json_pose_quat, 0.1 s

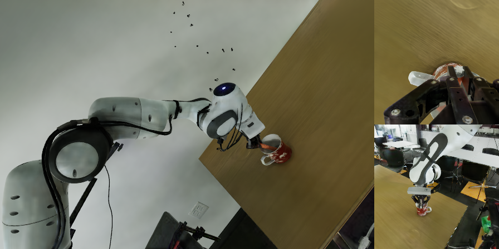R 638 -7 110, -6 25 -97, 97 22 0, 16. Camera 355 -511 710, 28 86 -44, 46 -52 -72
{"arm": {"position": [0.638, -0.007, 0.110], "rotation": [0.100, -0.619, -0.775, -0.079], "gripper": 0.016}}

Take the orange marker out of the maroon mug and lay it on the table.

{"arm": {"position": [0.637, -0.006, 0.113], "rotation": [0.100, -0.616, -0.778, -0.079], "gripper": 0.000}}
